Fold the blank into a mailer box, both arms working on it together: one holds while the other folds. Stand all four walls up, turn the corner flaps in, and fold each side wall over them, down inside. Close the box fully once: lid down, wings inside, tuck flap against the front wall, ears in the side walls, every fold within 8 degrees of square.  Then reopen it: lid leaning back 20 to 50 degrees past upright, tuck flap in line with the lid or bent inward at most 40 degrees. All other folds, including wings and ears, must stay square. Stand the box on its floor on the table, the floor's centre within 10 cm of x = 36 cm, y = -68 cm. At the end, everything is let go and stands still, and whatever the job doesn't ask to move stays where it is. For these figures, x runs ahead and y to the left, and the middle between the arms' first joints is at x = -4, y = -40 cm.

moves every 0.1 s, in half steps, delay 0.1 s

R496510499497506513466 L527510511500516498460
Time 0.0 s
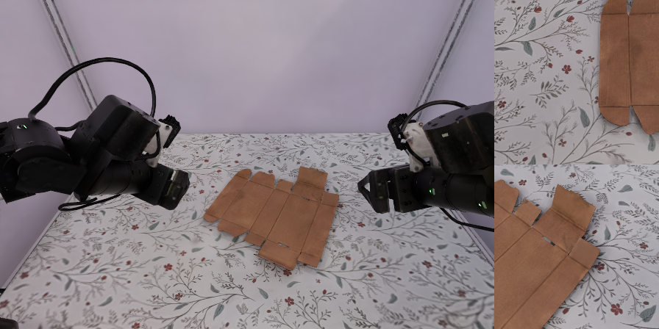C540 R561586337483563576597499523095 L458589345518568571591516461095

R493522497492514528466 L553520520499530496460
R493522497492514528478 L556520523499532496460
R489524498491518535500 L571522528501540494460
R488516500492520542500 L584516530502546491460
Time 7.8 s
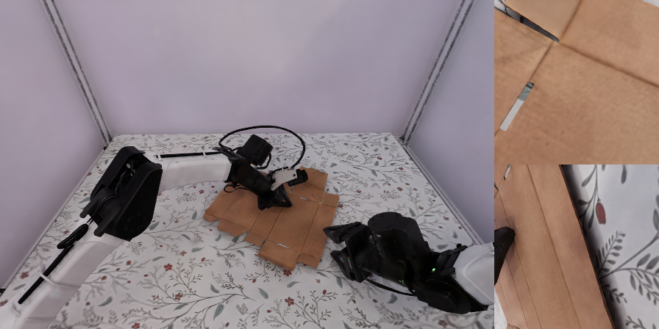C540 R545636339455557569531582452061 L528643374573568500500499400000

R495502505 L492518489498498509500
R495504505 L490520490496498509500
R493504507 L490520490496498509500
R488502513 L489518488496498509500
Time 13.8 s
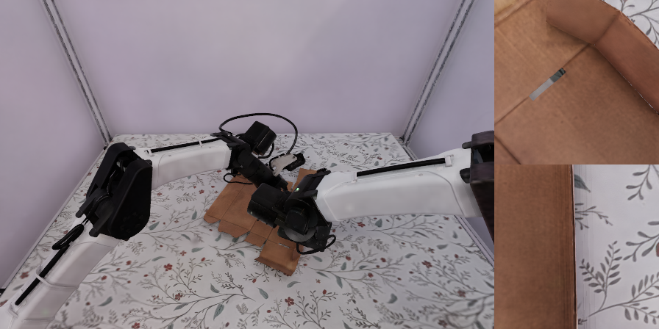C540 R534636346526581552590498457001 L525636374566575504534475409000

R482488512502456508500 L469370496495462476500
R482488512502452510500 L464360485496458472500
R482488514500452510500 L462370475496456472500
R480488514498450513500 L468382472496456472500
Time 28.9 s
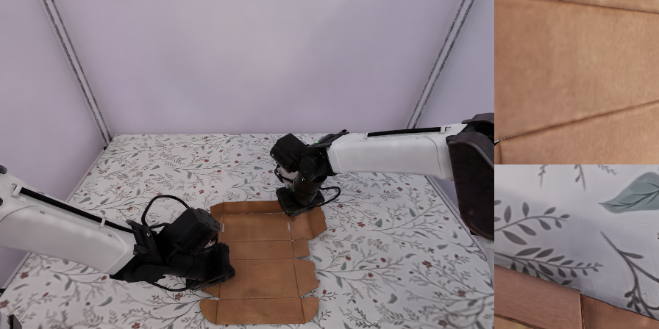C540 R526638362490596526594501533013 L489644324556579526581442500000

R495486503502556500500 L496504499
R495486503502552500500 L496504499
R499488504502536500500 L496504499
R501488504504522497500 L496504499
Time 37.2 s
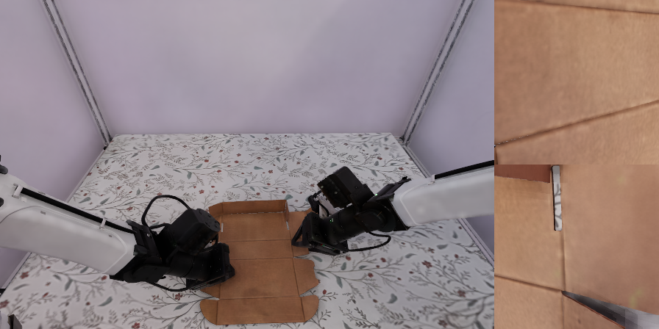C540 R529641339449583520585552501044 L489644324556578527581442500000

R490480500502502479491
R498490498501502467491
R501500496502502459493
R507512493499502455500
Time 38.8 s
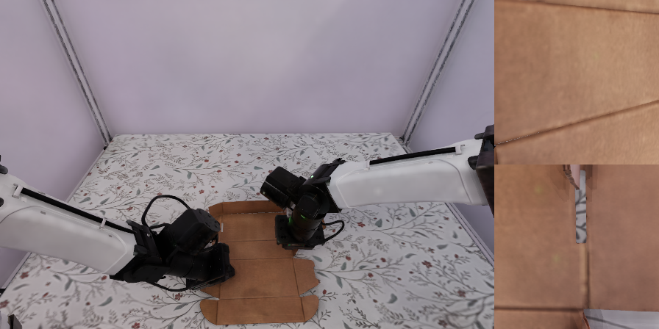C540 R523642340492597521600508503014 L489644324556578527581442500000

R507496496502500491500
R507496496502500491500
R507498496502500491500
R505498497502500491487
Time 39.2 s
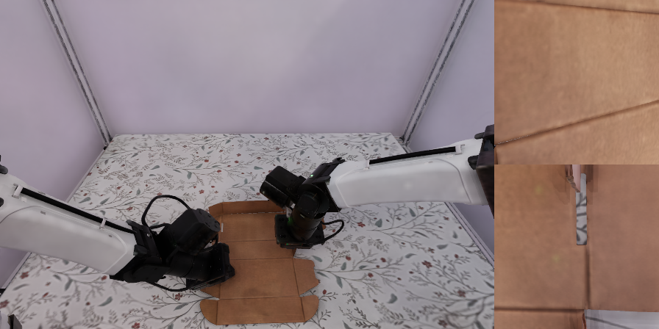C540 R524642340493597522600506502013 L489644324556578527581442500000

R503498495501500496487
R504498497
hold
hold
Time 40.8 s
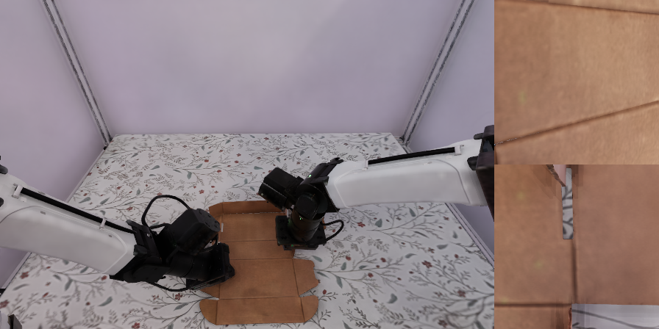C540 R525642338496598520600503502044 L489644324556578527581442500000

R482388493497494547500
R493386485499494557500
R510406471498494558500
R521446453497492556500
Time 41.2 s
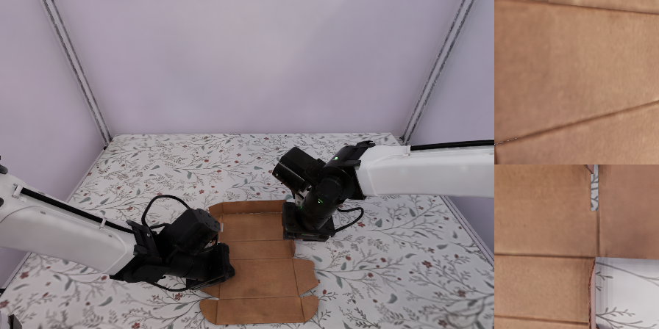C540 R526627336475595519597525501044 L489644324556578527581442500000

R519468445497490556500
R517492445501488557500
R511498455504490560500
R497516476508492549500
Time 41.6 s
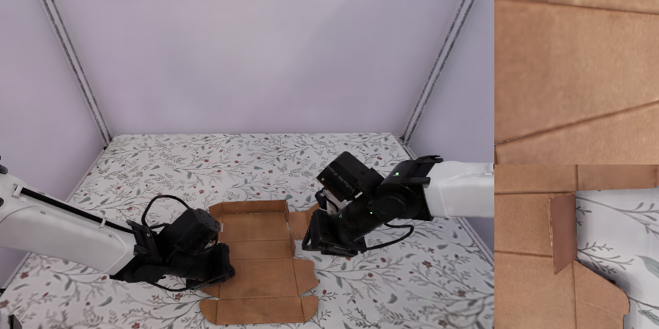C540 R534628325457589515590544500044 L489644324556578527581442500000

R483524495508494539500
R472524512508494531500
R473514518509496525500
R482518514505496515500
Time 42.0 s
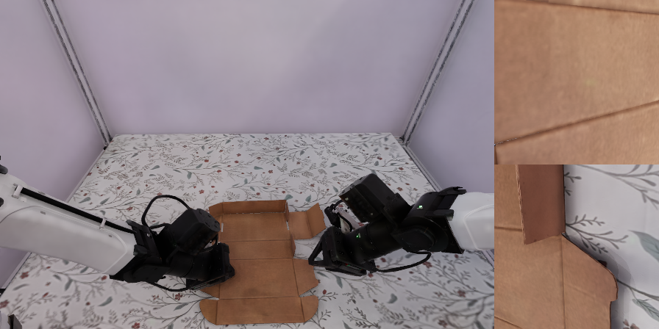C540 R534633322446583515584554502044 L489644324556578527581442500000

R490518510504498509500
R493520507501498506500
R497518505
R495518503
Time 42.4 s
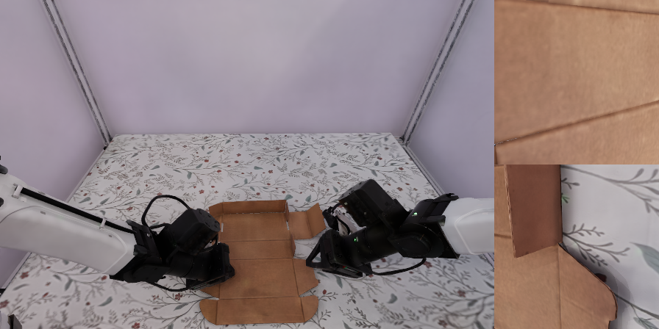C540 R534636322446583515584555502044 L489644324556578527581442500000

R495518503501498506500
R495518503501498506500
R495520503
R494518501501498504500
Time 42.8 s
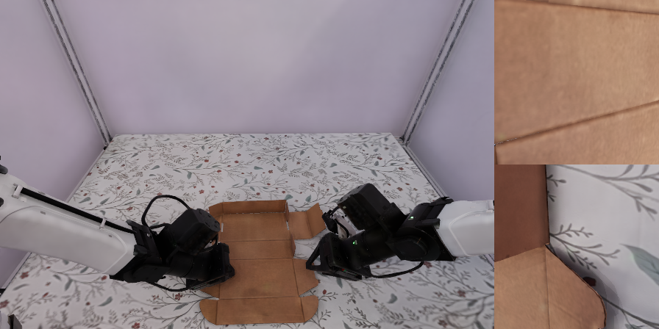C540 R534638322446583515584554502044 L489644324556578527581442500000

R494516501
R494510501
R495508503
R495504503
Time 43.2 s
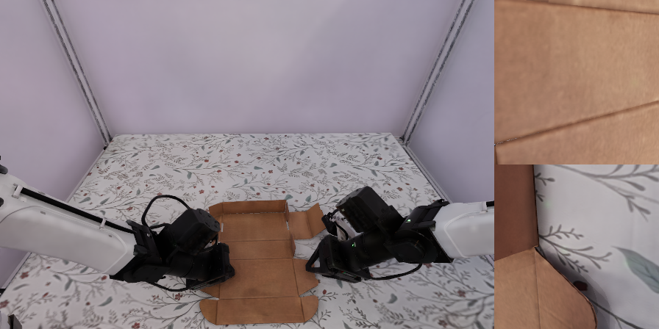C540 R534639322446583515584554501044 L489644324556578527581442500000

R495504503
R496506503
R496506503
R496504503
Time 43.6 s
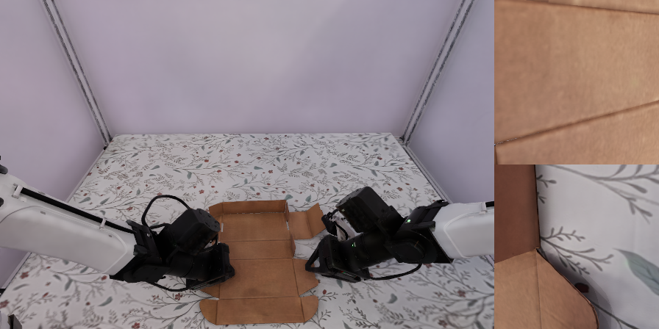C540 R534640322446583515584555501044 L489644324556578527581442500000

R494500501
R494498501
hold
hold
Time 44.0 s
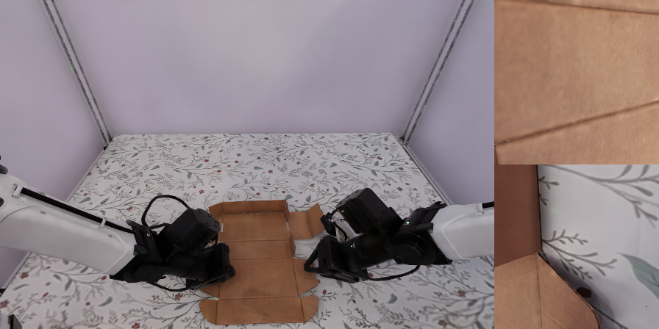C540 R533640323445582516583556502044 L489644324556578527581442500000

hold
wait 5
R496500501
R490500500
R482500500
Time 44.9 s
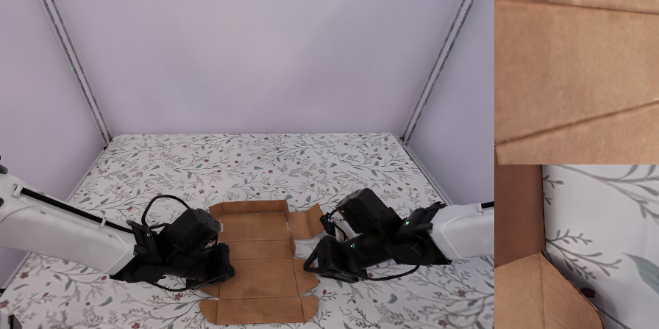C540 R533640322444582515583556502044 L489644324556578527581442500000

R476496501
R472490504500502500500
R467484507
R471478508500506498500
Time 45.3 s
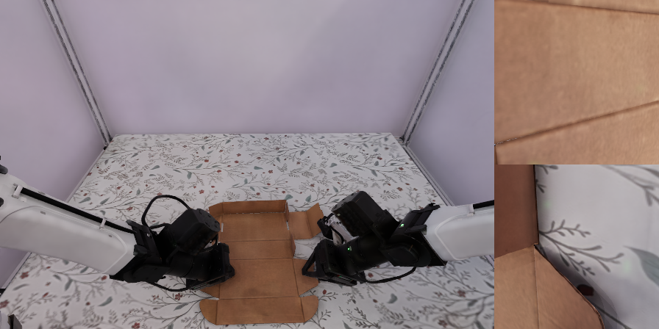C540 R532642321445583513583555503044 L489644324556578527581442500000

R477472507501508494500
R483478508501508477491
R493488507502508461491
R495498505502508451493
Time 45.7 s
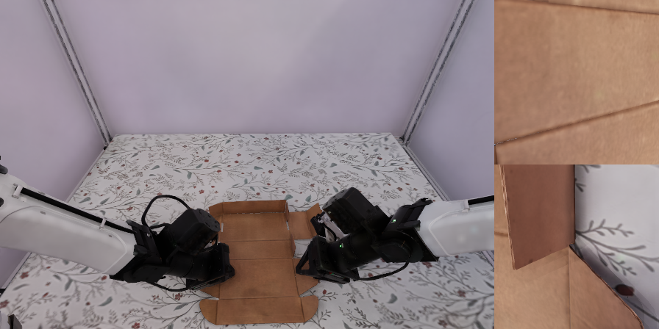C540 R528639321448584512585553503039 L489644324556578527581442500000

R501506504501508447500
R513512502503510444489
R519512502503510446490
R523510501503510446493
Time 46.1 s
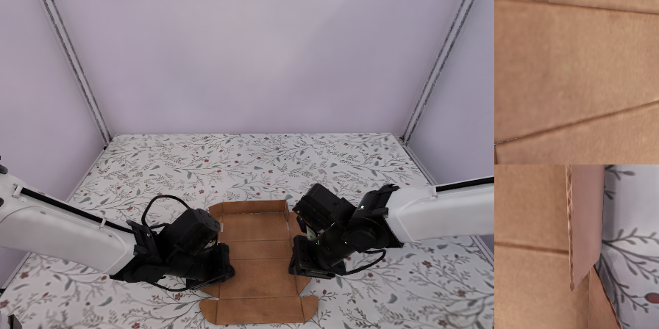C540 R524640322466593513594534504028 L489644324556578527581442500000

R525508503503508446500
R519506504506508450500
R517502503507506456500
R515500503507506464500
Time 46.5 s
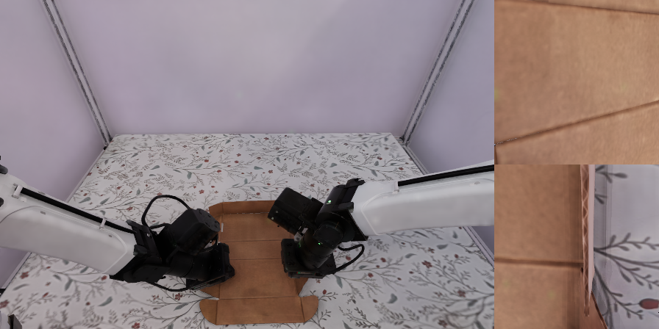C540 R524642322486598513599514504025 L489644324556578527581442500000

R511494504505506476500
R507490507505506487500
R507488507506506491488
R505486505507504493488
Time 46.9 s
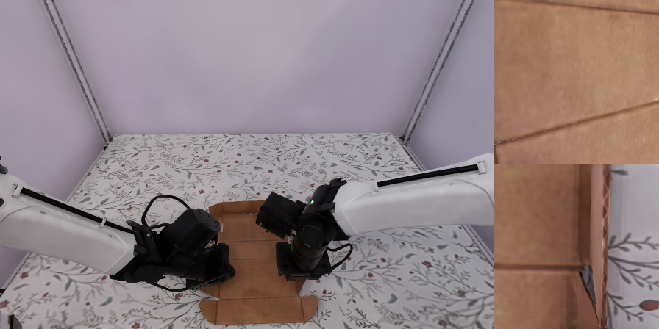C540 R524644322494599513600505504023 L489644324556578527581442500000

R503486505507504493492
R503488505507504494500
R503488505507504494500
R503488505507504494500
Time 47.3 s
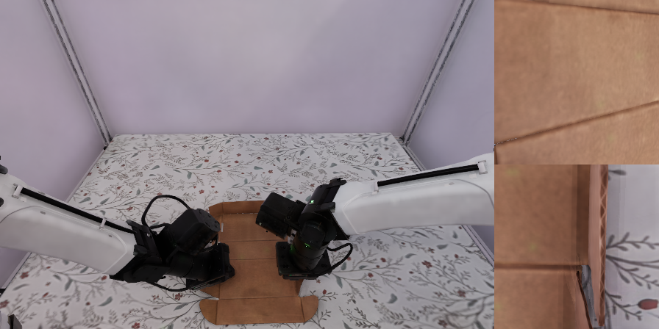C540 R524643322495599513600505504013 L489644324556578527581442500000

R503488505505504495488
R503490505503504495488
R505496503502502498495
R504500501
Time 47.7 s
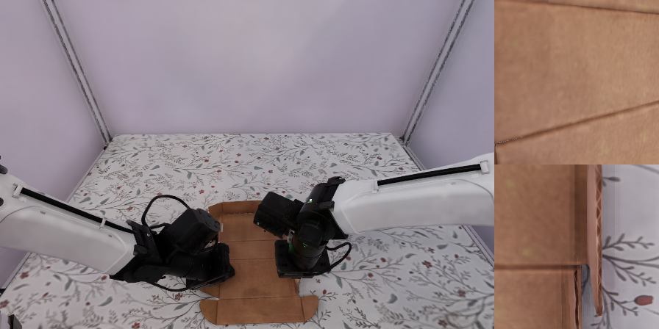C540 R523642322496599515600503503001 L489644324556578527581442500000

R504500501
R504500501
R504500501
R504500501
R504500501
R504500501
R504500501
R504500501
R504500501
R504500501
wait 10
R504498497500500498522
R503498495500500498522
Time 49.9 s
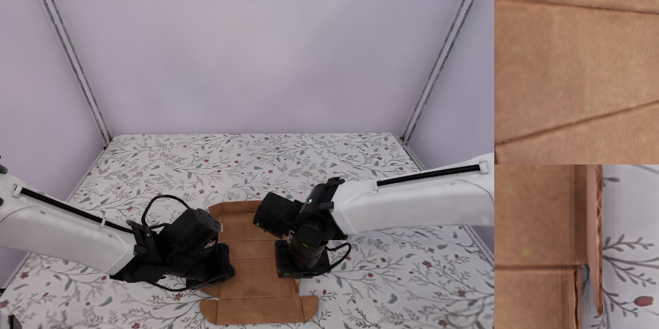C540 R524642322497599516600503503004 L489644324556578527581442500000

R499472494497500507540
R484444491494498520523
R474416491494498538514
R467398488494496552500
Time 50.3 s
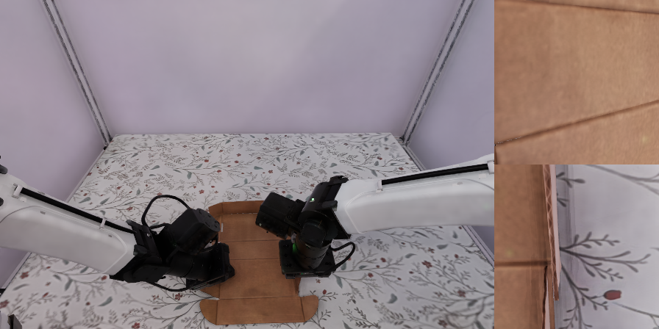C540 R526638322498598518600502503044 L489644324556578527581442500000

R476406474492496563500
R482422461491496567500
R487450446492492569500
R486464440492492571500
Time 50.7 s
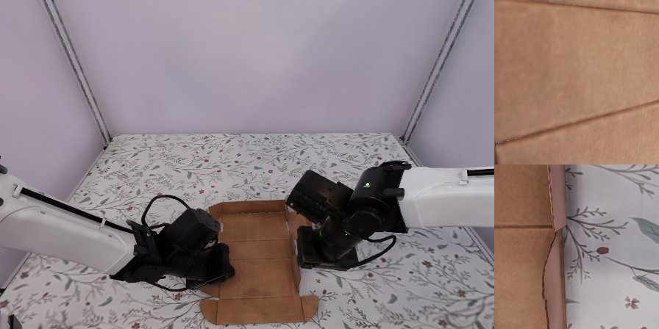C540 R531626318477595519597523502044 L489644324556578527581442500000

R482484442494492573500
R477492448497492574500
R463508467497492564500
R450516486499492553500
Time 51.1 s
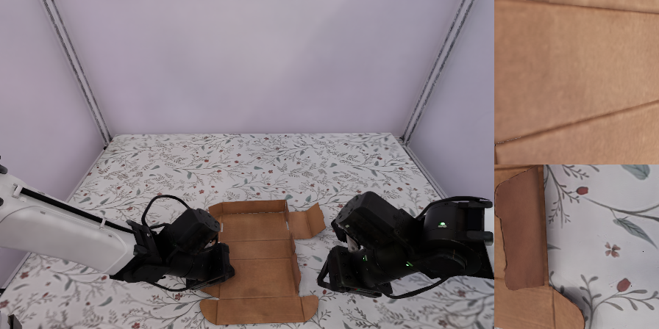C540 R539631308458589519590543502044 L489644324556578527581442500000

R439514500499492543500
R440500506497492537500
R448498505496494529500
R455498501495494524500
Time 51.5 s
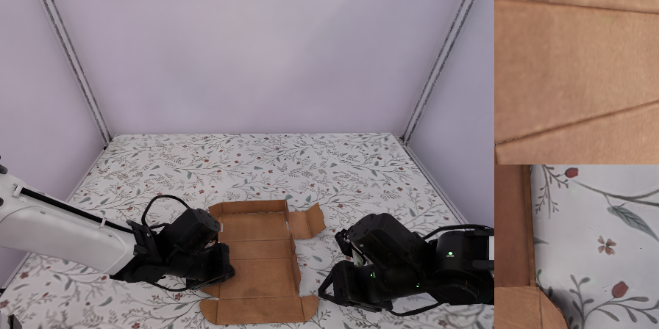C540 R537635308450584520586550503044 L489644324556578527581442500000

R462504495494494520500
R468504492491492516500
R466502493491492518500
R462500494491492518500
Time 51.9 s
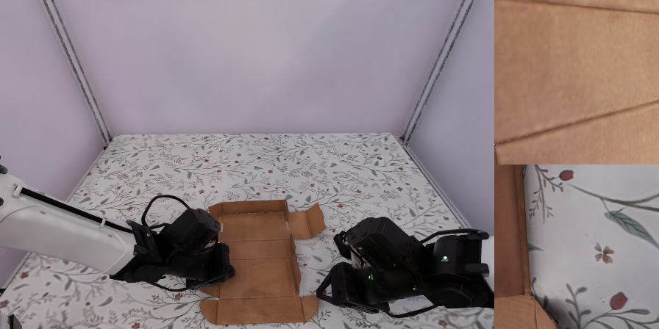C540 R537638308450585520586550502044 L489644324556578527581442500000

R462502494493492518500
R464504493491492516500
R465504491491492516500
R463498491491492516500
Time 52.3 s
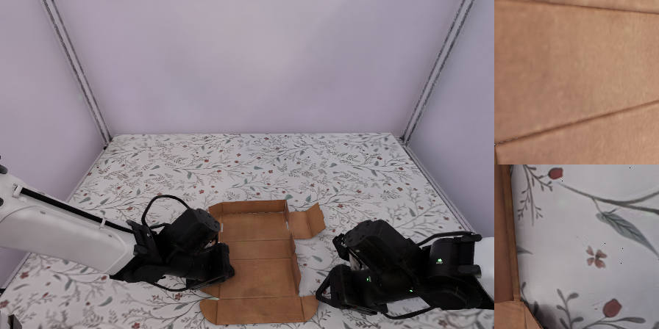C540 R537640308451585519587550502044 L489644324556578527581442500000

R463494491491492518500
R463490491493492518500
R464488493493492518500
R463488491493492518500
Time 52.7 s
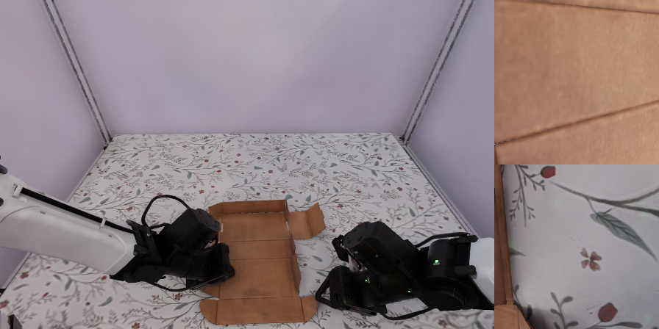C540 R537641308451585519587549502044 L489644324556578527581442500000

R464488493491492518500
R465488491493492518500
R472488493495494515500
R478488494496496511500
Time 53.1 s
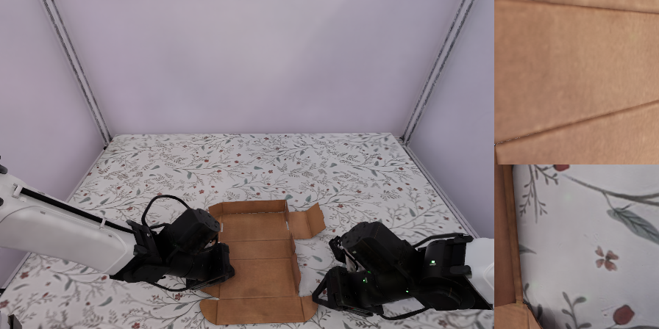C540 R534641307447583516585553502044 L489644324556578527581442500000

R487492497497498507500
R495496497
hold
hold
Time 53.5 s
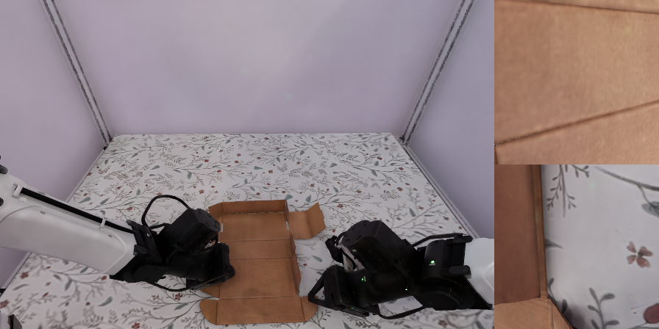C540 R533640307444582515583556502044 L489644324556578527581442500000

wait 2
R495500503
R487498505
R480498504
R475496505
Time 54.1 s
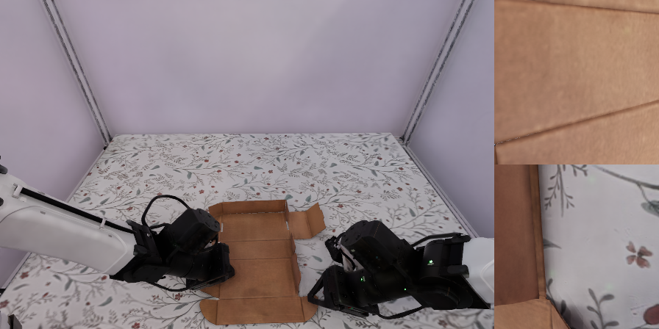C540 R532640307445582514583556501044 L489644324556578527581442500000

R476494501
R478496501502502500500
R484488503503502495500
R489482504502504491500
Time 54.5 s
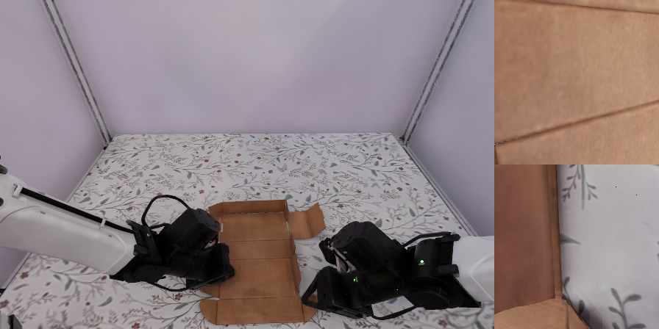C540 R529640306444582512583556502044 L489644324556578527581442500000

R499488506503504475491
R511502504504506458491
R516514501504504448493
R520522500502504442500
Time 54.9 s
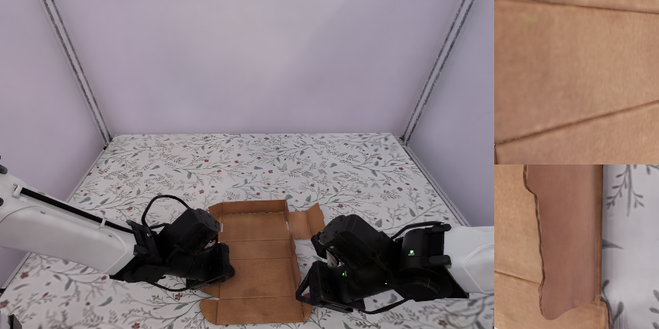C540 R525637306452587514588548503035 L489644324556578527581442500000

R527526501502504442489
R529524502503506444490
R535522501503504446493
R536522499505504446500
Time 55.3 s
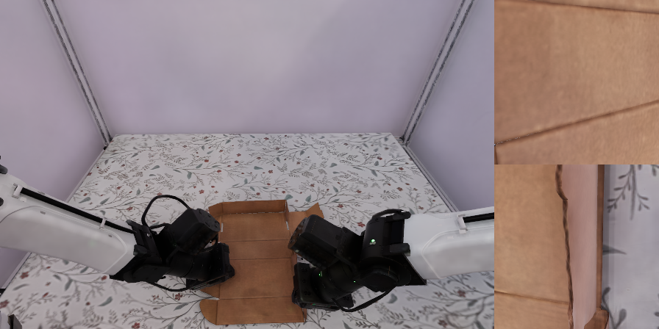C540 R523639307469594513595531503025 L489644324556578527581442500000

R533518499506504450500
R527516501505502454500
R527512503505502462500
R525506503505502474500
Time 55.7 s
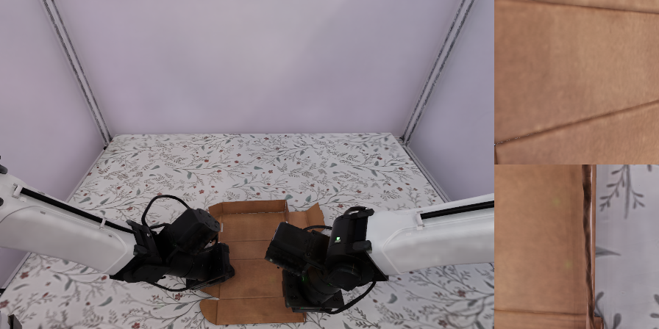C540 R522642306488598514599512503025 L489644324556578527581442500000

R523502503505502483500
R521500502505500487500
R517500503504500489500
R517500503504500489488
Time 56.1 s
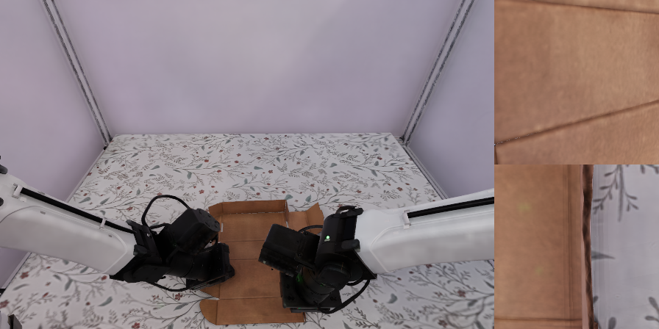C540 R523642307490599514600509503025 L489644324556578527581442500000

R517500503504500489488
R517500503504500489492
R517500503504500489500
R516502501504500491500
